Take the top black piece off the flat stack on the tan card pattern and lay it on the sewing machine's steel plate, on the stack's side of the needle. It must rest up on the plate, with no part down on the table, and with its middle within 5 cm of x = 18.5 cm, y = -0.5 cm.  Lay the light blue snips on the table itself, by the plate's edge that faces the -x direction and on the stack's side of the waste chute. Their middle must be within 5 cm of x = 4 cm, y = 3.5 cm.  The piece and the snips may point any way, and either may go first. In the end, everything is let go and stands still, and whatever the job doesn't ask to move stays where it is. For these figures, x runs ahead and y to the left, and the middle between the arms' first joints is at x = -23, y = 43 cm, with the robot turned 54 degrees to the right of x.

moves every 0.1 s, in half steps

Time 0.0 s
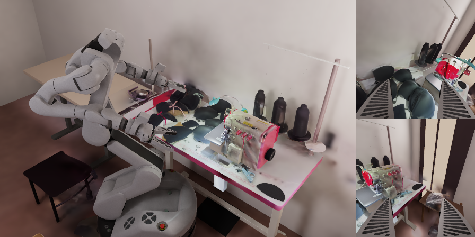C534 R498755576593535491490500400119e338715613 L511755707593535493504469405119e346715706

L493526487507510505500
L487554473513522511500
L487552473511520511500e506502580
L489552471511520509500e511502587
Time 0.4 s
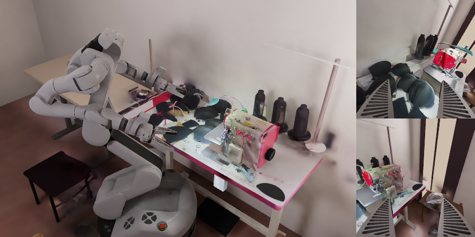C534 R498755576593535491490500400119e338715613 L509764703590541485495475403119e347716715

L484562465515526511500
L487550475513520509500
L487550475511520511500
L485560469513524513500
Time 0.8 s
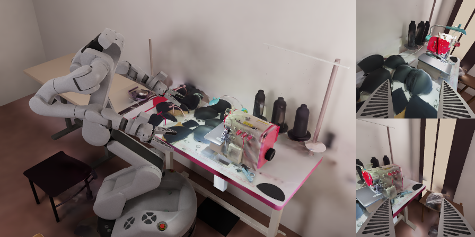C534 R498755576593535491490500400119e338715613 L506773698585547477484482403119e350717725

L487552475513520509500
L487550475513520509500
L485560467513524513500
L487550471511522511500
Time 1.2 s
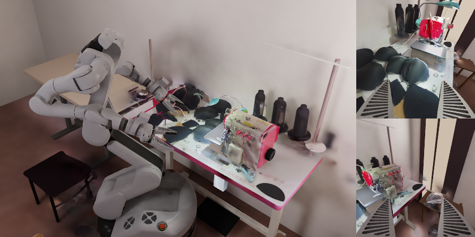C534 R498755576593535491490500400119e338715613 L503785692576557469469490405119e357721736

L489550473511522509500e542514554
L485560469513524511500
L487552473511520511500
L487550475511520509500
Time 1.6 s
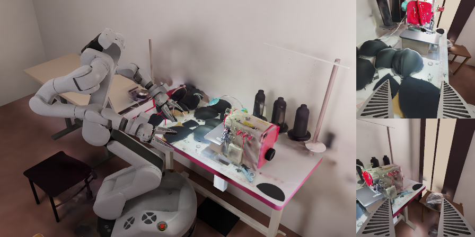C534 R498755576593535491490500400119e338715613 L501794687568563464458494409119e364723744

L487552475513522509500
L488550477513520509500
L495528486507512505500
L495522490507510505500
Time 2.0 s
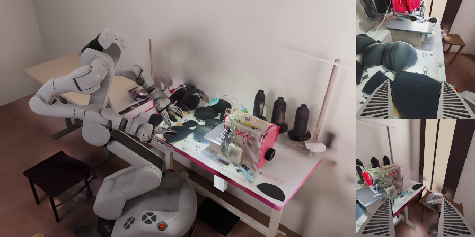C534 R498755576593535491490500400119e338715613 L499803683560570461447498415119e373726750

L493526489507510505500
L495526488507510505500
L495522492504508504500
L495518494504506504500
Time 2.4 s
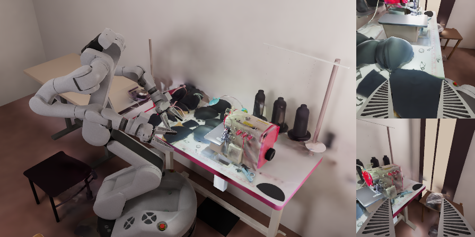C534 R498755576593535491490500400119e338715613 L498807681555573460442499418119e378728753

L495514494504506504500
L498512496504506502500
L498512496
L497512494502504502500
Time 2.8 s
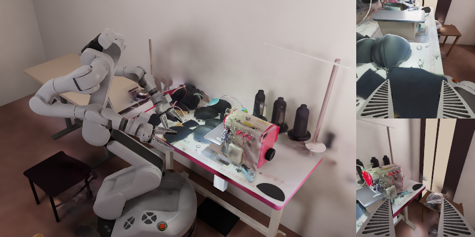C534 R498755576593535491490500400119e338715613 L497809680553574459440500420119e381728754

L499510494502504502500
L498508498
L498506500
L498504500
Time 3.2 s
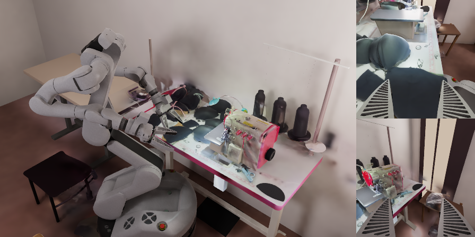C534 R498755576593535491490500400119e338715613 L497810679552575459439500421119e382729754

hold
L498504500
L498502500
L498502500
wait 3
L502504500
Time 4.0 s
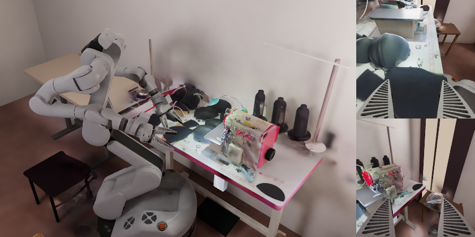C534 R498755576593535491490500400119e338715613 L497811679552575459439500421119e382729754

L504508498
L508508497
L510506497
L510506499
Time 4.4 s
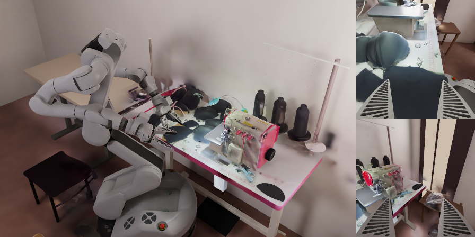C534 R498755576593535491490500400119e338715613 L497813679551576459438499421119e384730754

L510506499
L510506499
L512506497
L512506497500500500500
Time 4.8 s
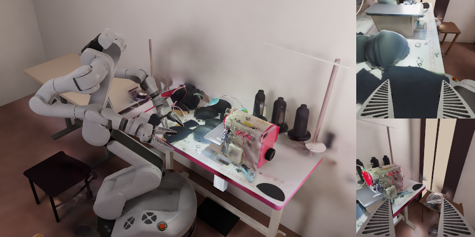C534 R498755576593535491490500400119e338715613 L498815678551575459438499421119e385731754

L512504499
L508508499
L504508498
L504508500
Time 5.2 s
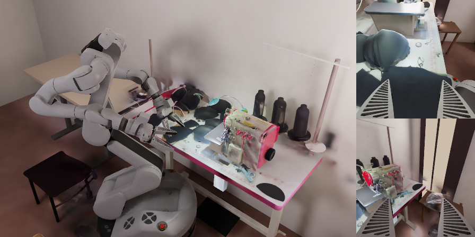C534 R498755576593535491490500400119e338715613 L499816678551576459438499421119e386732753

L504508500
L504508500
L504508500
L504508500
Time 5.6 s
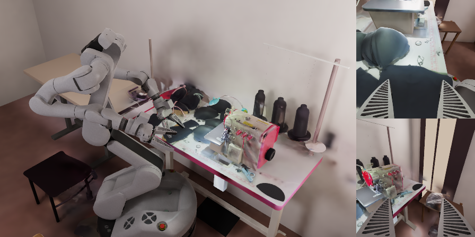C534 R498755576593535491490500400119e338715613 L499818677551576459438499421119e387732753

L506506501
L506508501
L500500500
L500500500
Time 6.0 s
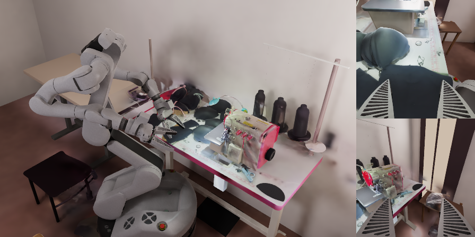C534 R498755576593535491490500400119e338715613 L500819677551575459438499421119e387732753

hold
hold
L500500502500500500460
L500500502500500500460
L498502502500500500460
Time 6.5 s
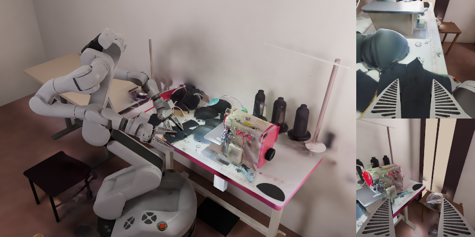C534 R498755576593535491490500400119e338715613 L500818677552575459438499422072e387732753

L498504504500500502460
L498506504500500502460
L497506506500498502460
L497506506502498502473
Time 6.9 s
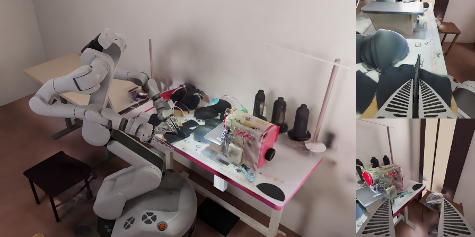C534 R498755576593535491490500400119e338715613 L500818677552575458438499422007e387733753

L497506506502498502490
L496504504
L498504504
L498502502
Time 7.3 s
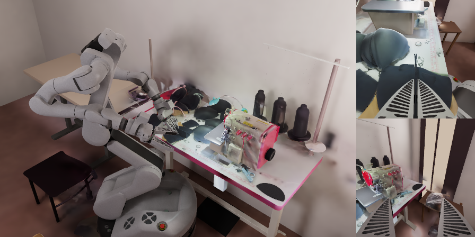C534 R498755576593535491490500400119e338715613 L500818677551575459438499421004e387733753

L498474502
L498446502
L502414502
L500400498
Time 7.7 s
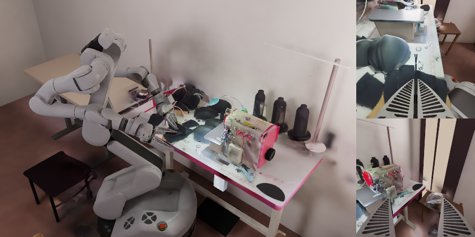C534 R498755576593535491490500400119e338715613 L500810678551576460438500421004e387732754

L502434496
L504474496
L502496498
L500496498
hold
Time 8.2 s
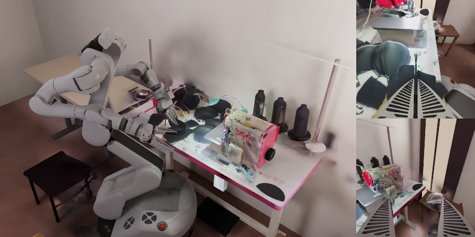C534 R498755576593535491490500400119e338715613 L500802677551576460438500421004e388732754

hold
hold
hold
L518456498498502496497
L536412494495502494497
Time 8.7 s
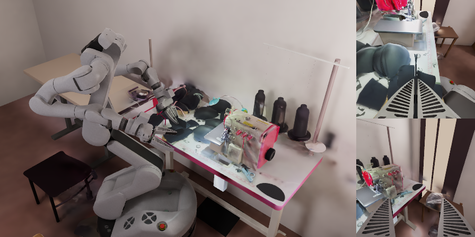C534 R498755576593535491490500400119e338715613 L501796677551575458438499422004e390733754

L553398490495502492497
L563402487495502490497
L573434486497502492497
L579464490e623462560
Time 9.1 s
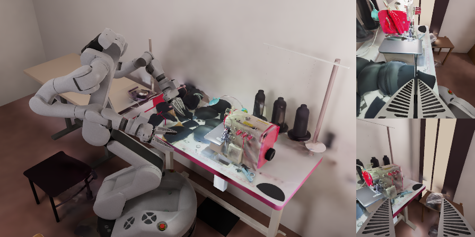C534 R498755576593535491490500400119e338715613 L510781673553570453436497423004e401735756

L580482498e624458554
L591484501506498499497e622470532
L600488496e612482511
L598488496504498496497
